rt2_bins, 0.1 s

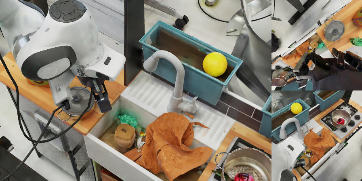R 599 27 96, 14 -4 -99, 54 84 4, 75. Camera 179 -400 941, 47 35 -81, 60 -80 0

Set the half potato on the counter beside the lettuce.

0 127 124 126 129 128 127 39
